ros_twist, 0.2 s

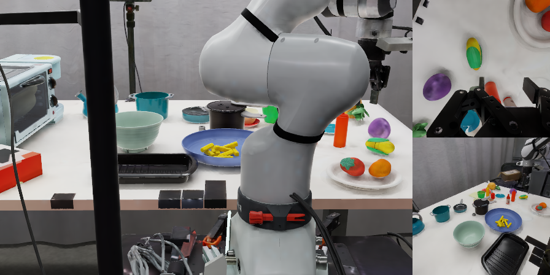R 577 -307 147, -7 3 -100, -54 84 7, 64. Camera -755 99 480, 95 1 -31, 1 -100 0

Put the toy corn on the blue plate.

twist: {linear: {x: 0.001, y: -0.123, z: -0.101}, angular: {x: -0.06, y: -0.15, z: 0.25}}
gripper: {position: 0.065}
